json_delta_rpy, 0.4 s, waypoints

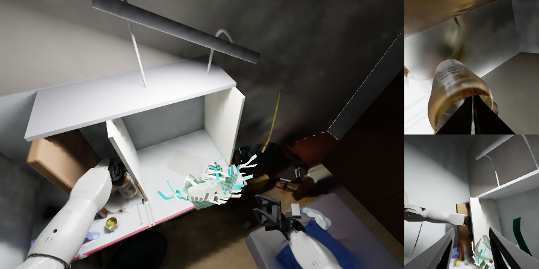R 399 -139 314, 28 74 62, 96 -27 -11, 49. L 609 464 145, 36 16 -92, 93 -3 36, 2. Base. Camera 155 61 958, 67 -1 -74, -2 -100 0

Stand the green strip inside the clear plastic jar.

{"right": {"rotation": {"roll": -0.1, "pitch": 0.0, "yaw": -0.1}}, "left": {"position": {"x": 2.0, "y": 4.9, "z": -1.7}, "rotation": {"roll": 0.6, "pitch": 0.3, "yaw": 0.2}, "grip": 0.00}}
